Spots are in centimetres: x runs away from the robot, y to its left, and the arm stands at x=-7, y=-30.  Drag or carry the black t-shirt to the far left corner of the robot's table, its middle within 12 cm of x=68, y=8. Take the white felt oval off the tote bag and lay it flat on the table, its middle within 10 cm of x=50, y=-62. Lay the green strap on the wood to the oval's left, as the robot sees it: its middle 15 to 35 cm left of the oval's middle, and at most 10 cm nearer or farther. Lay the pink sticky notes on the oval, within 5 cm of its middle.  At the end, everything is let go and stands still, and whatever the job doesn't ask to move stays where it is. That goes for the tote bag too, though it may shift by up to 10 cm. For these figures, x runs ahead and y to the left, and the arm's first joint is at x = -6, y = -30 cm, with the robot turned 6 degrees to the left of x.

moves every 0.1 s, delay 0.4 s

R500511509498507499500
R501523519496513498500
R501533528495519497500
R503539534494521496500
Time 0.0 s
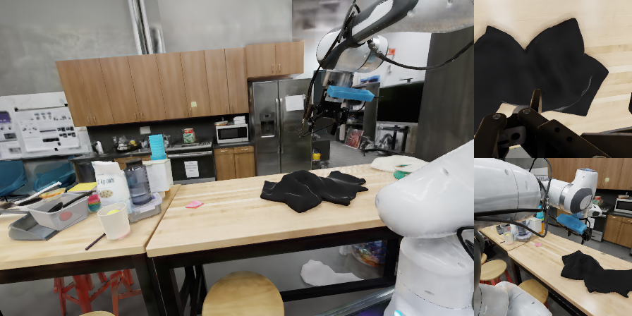C514 R577533438480596517402480496088e603476307

R504541537493523495500
R505540538493523495500
R505538539494523495500
R505535540494523495500
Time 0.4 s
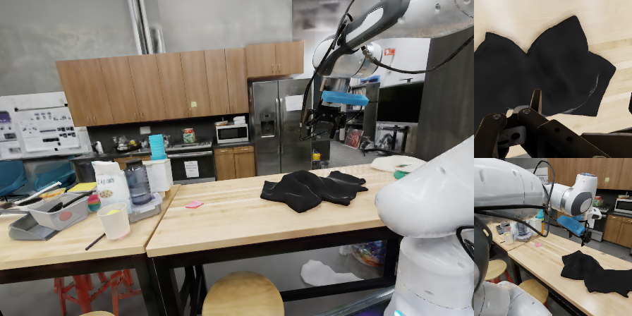C514 R577540442482597516402481511088e601474312

R504534540494523495500
R504533541494523495500
R504534542494523495500
R504534542494523496500
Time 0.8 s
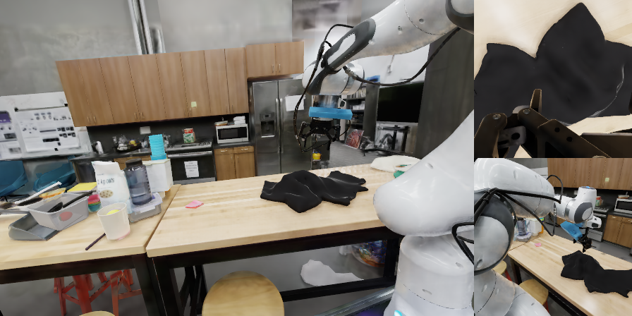C514 R577554452490599511408486537088e597471326

R503535542494523496500
R503536542494523496500
R503537537495520496500
R502537533496517496500
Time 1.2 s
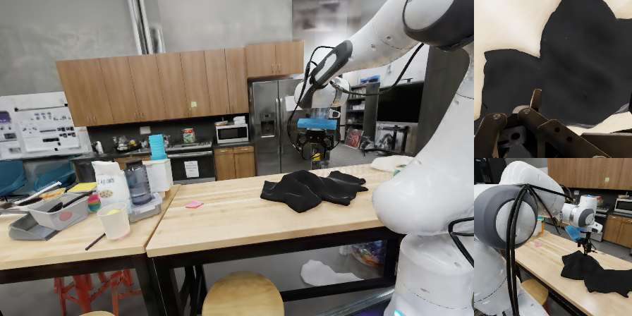C514 R578564459495600506417492555088e594470339

R502527525497512497500
R501524519499507498500
R501520515500504499500
R502518512
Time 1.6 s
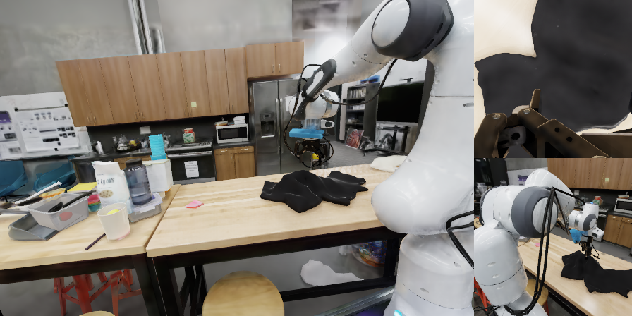C514 R578577468499600500431499572088e593472354

R502513510
R502511509
R502510507
R501510506
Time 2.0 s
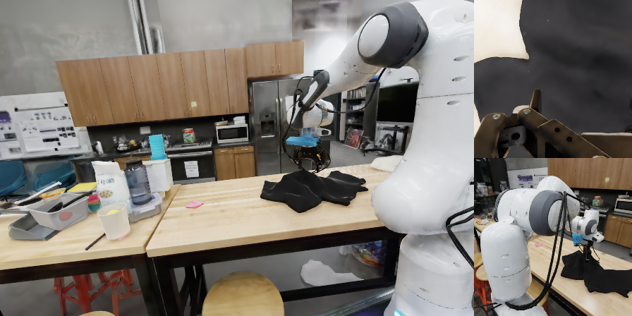C514 R578583470499600499433500575088e592473360

R502511506
R502511505
R502511504
R502511503
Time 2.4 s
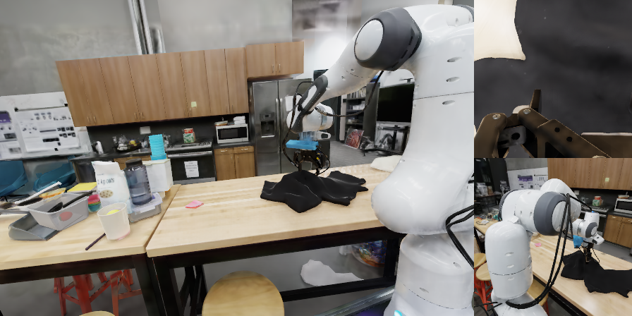C514 R578587472499600498434500575088e592474363

R502508503
R502505502
R502502502
R502501502
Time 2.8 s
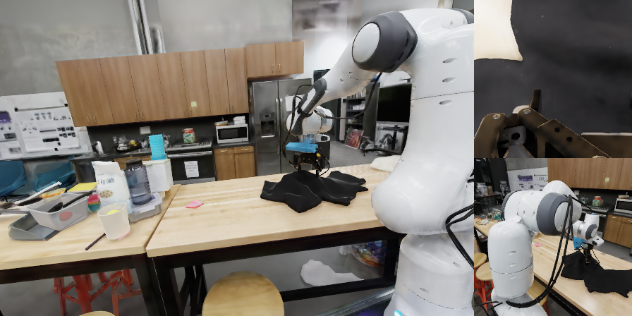C514 R578590472499600498434500575088e592475364

R502501503
R502501503
R502501502
hold
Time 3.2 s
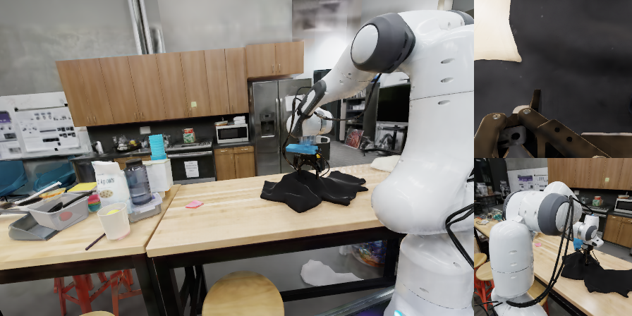C514 R578591472499600498434501575088e592475365

hold
hold
hold
hold
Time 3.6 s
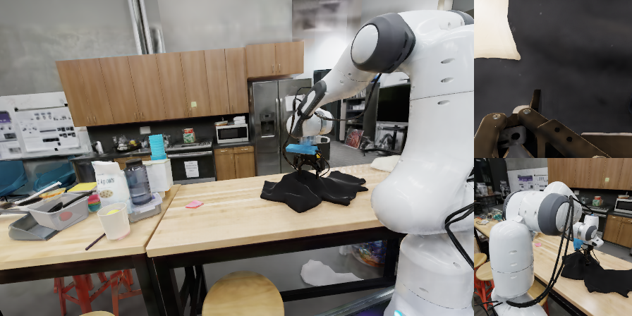C514 R579591473500600499434500575088e592475365

R500500500500500500460
R500500500500500500460
R500500500500500500460
R500500499500500500460
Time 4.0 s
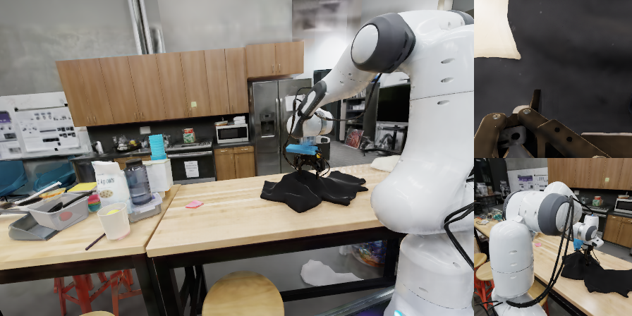C514 R579591473500600500434500575088e592475365

R501502496499500499460
R503504495498500499460
R503505494498500499460
R503506494498500499465
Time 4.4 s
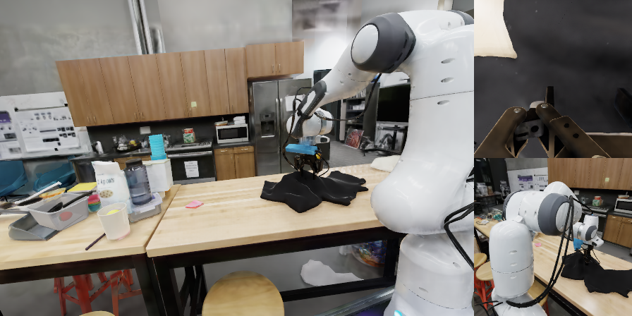C514 R578590474500600501434499575055e592475365

R501506494498500500475
R500506494498500500485
R499504495498500500491
R499504495498500500491
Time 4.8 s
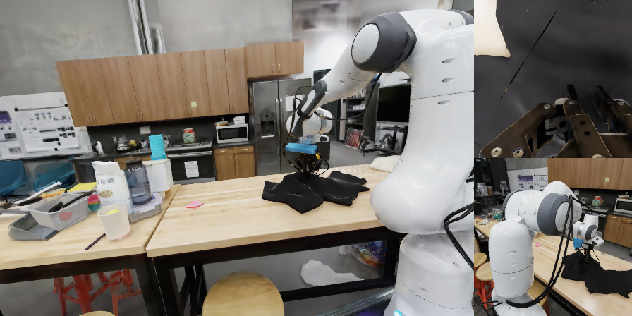C514 R579590474500600502434499575012e592475365

R499504495498500500491
R499504495
R499504495
R499504495
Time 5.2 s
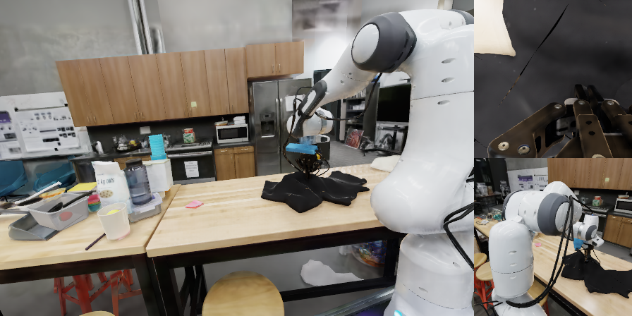C514 R579590474500600501434499575009e592475365

R499504495
R499504495
R499504495
R499504495
R499504495
R499504495
R499504495
R499504495
R499504495
R499504496
R499504496
R499504496
R499504496
R499504496
R493491498
R486479501
R476470505498501501491
R467462510499503501491
R460462517501507502491
R456465521502511502491
R453474524502513503491
R452481526502514503491
R452486528502514503491
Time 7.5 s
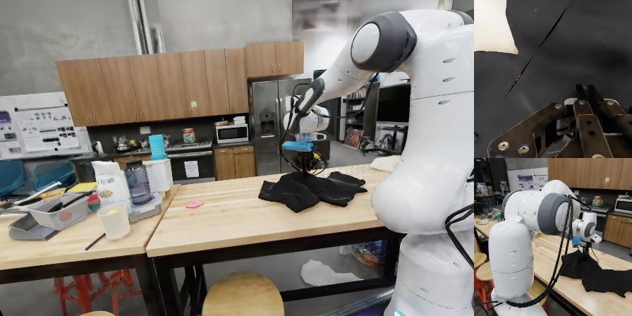C514 R572585474500600499437501577009e591475365

R452487529502514504491
R452487530502514504491
R452486531502514503491
R451486531502514503491
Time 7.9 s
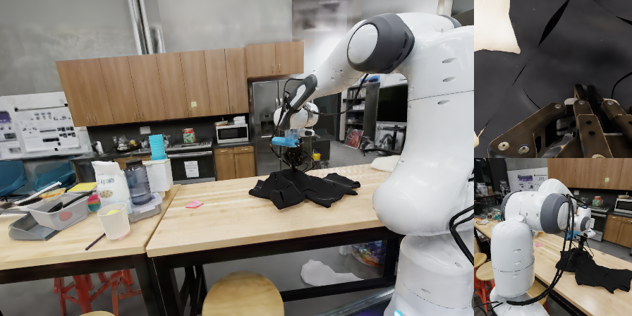C514 R558582478499600501449498586009e588476368

R450486531502514503491
R451486531502513503491
R452485531502513503491
R452485531503514502491
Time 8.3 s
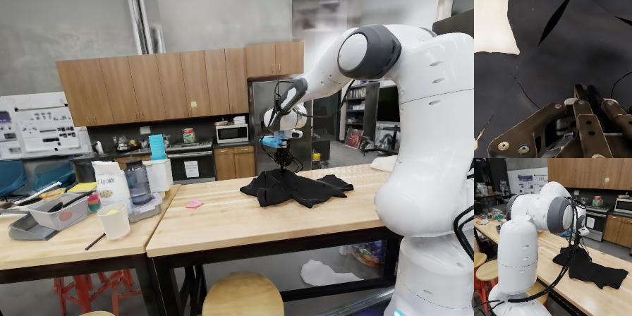C514 R547582483497600503461496592009e585479373

R452485531503514502491
R452485530503514502491
R452485530502514502491
R452484531502514502491
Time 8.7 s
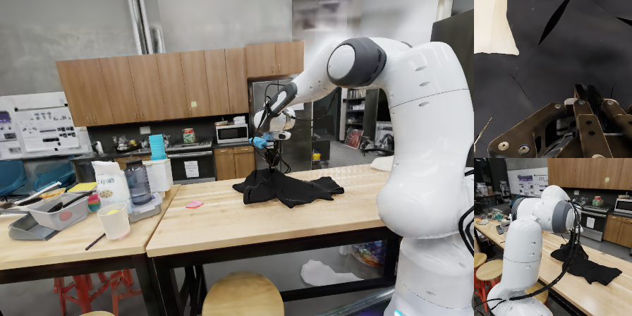C514 R533583489495600505475494597009e581483379

R452484532503514502491
R452484532503513502491
R452485532503513502491
R465485527503510502491
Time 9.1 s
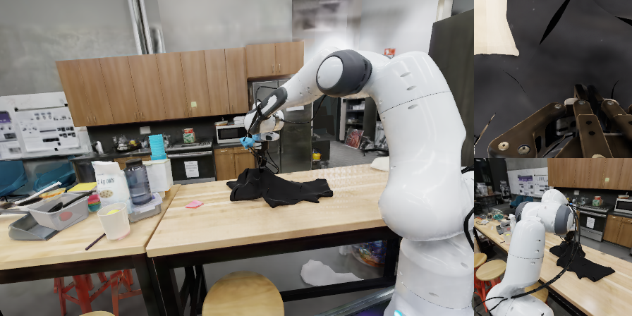C514 R518583494494600507491493599009e575489385

R468485526503509502491
R471484525503509501491
R471482524503509501491
R476482520503506501491
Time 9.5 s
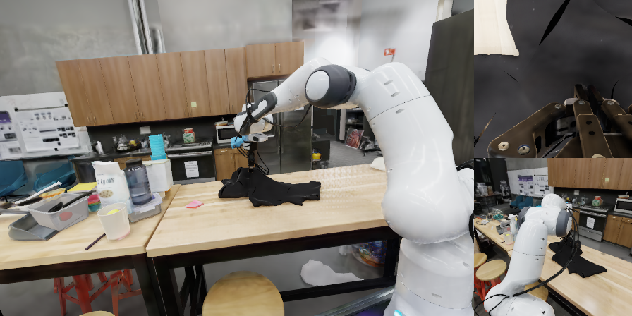C514 R507583499493599509502491600009e570494390

R478483518503505501491
R481483517502504501491
R482482516502504501491
R483482516503504501491
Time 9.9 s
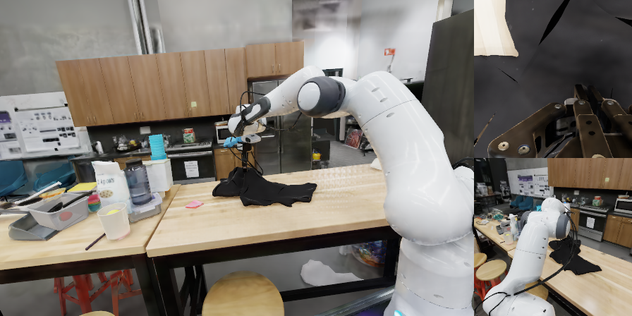C514 R500583502492599510511491599009e566500394

R483483515503504501491
R484483513503503501491
R484483513503503500491
R485482513503503500491
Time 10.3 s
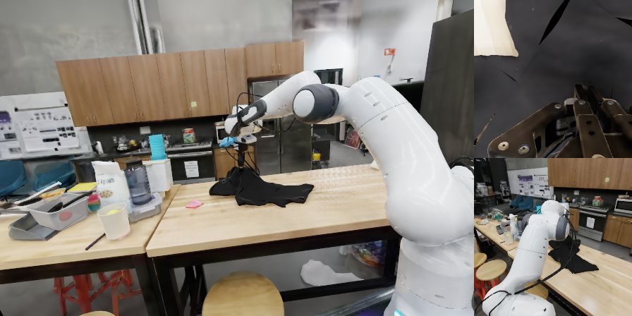C514 R496583504492599510515491598009e564504395

R487482511503502500491
R490482510
R493482509
R494482508
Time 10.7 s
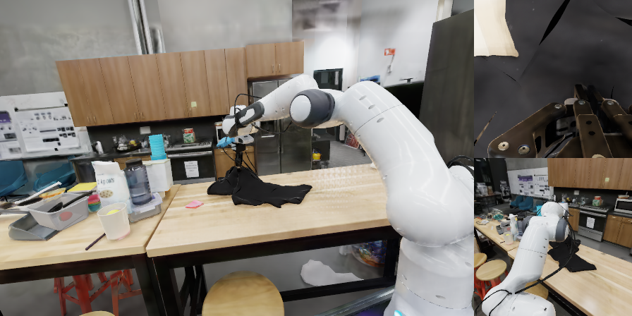C514 R494583506493599511518491598009e562506396

R495482508
R495483507
R495487505
R497492503
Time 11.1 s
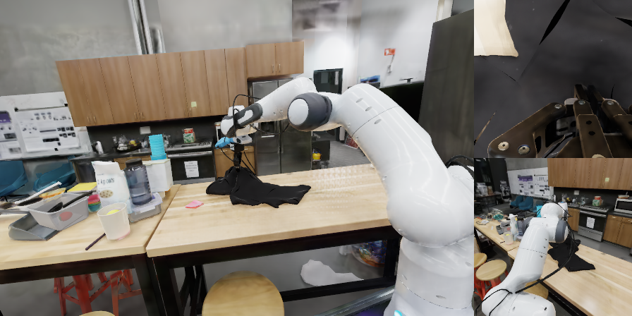C514 R493583506493599511519490598009e561508397

R498497502
hold
hold
hold
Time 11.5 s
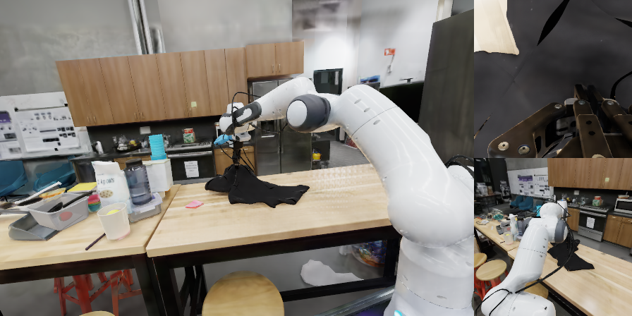C514 R491579508493599514519488597009e560509397

hold
hold
hold
R488502500501500503491
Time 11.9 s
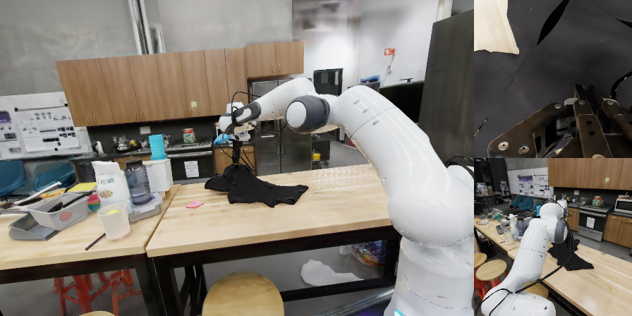C514 R491579508493599514519488597009e560509397

R475504502503500504491
R463507503506500506491
R454509505508500507491
R455513506508500507491
R462514507507500507491
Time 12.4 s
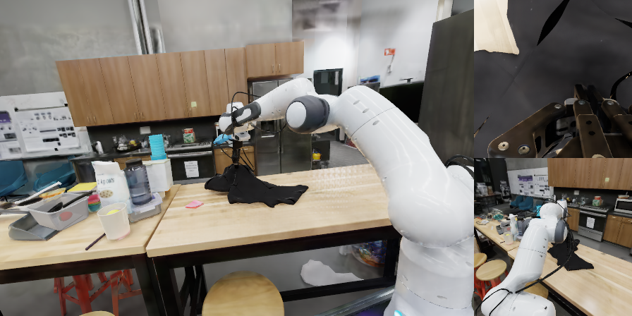C514 R490579508493599514519488597009e559510397

R470513509507500506491
R481508509506500505491
R485508508505500504491
R487508507505500504491
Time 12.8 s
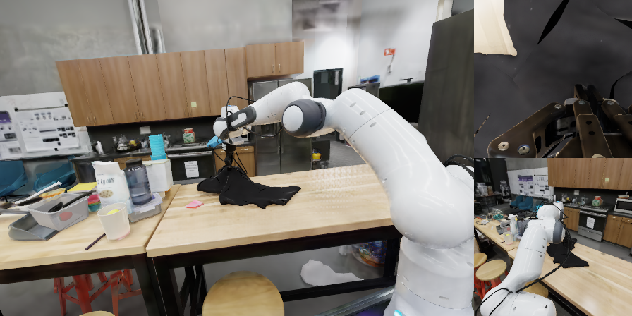C514 R478583508487597519519483597009e556512397

R487509506504501504491
R487509504504501503491
R488509503504500503491
R488509503504500503491
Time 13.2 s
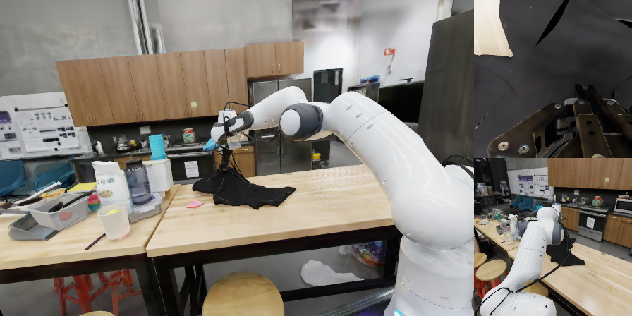C514 R474585509484596523520481596009e554514397

R488510503504500503491
R490511502504500503491
R492510501503500502491
R494509500
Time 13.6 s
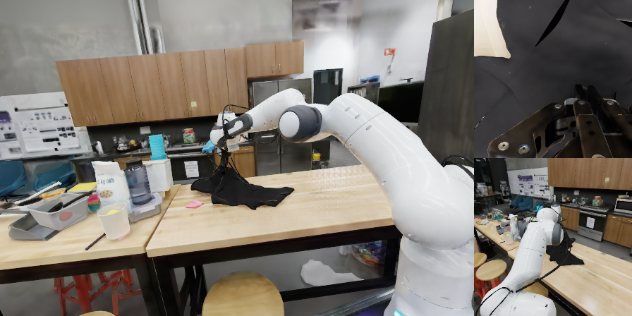C514 R471587510482595525520479596009e553515397

R496508499
R496508499
R496508499
R497508499
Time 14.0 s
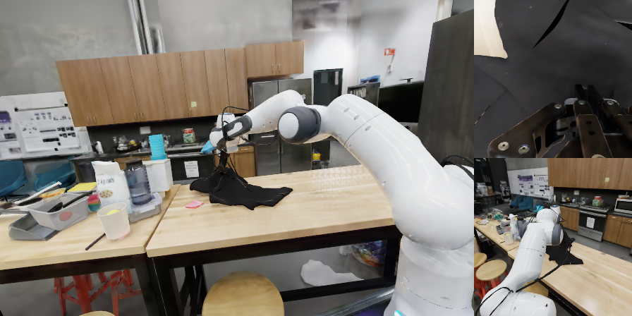C514 R470587510481595526520478595009e553516397

R498507498
R500505498
R502504498
R502503498
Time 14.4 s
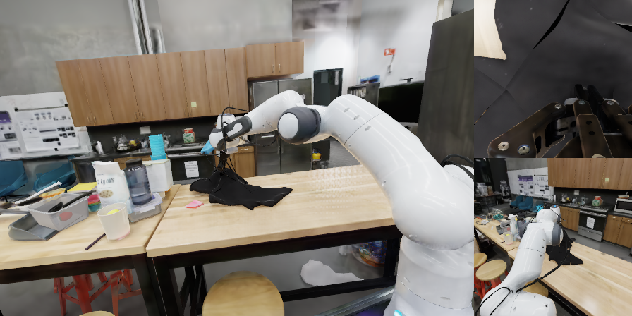C514 R468588511480594528520477595009e553516397

R503502498
R503502499
R503501499
R503501499
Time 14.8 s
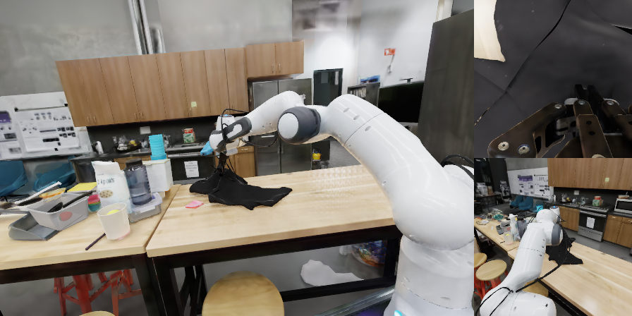C514 R468589511480594528521476595009e553516397

R503501499
R503501499
R503501499
R503501499
R503501499
R503500499499500499540
R503500499499500499540
R503499499499500499540
R502494501500500500540
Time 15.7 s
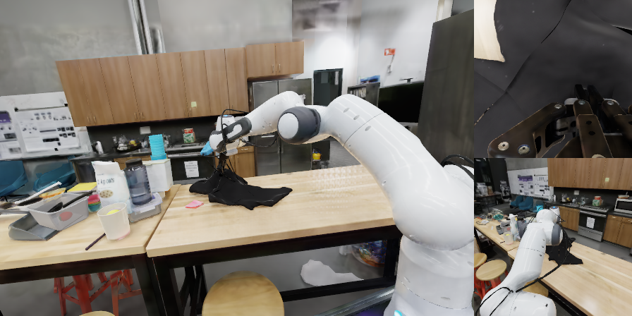C514 R468589511480594528521476595010e553516397

R506480500500497499540
R511465499500494499540
R518452498501491498539
R523443496501488498530
